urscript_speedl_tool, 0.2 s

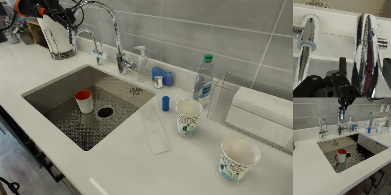R -339 209 780, 22 87 45, -88 -1 47, 46. Camera 498, -3 62 79, 100 5 0

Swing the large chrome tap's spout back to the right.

speedl(in_tool([0.035, -0.106, -0.022, -0.13, 0.01, -0.19]), a=5)
rq_move(148)
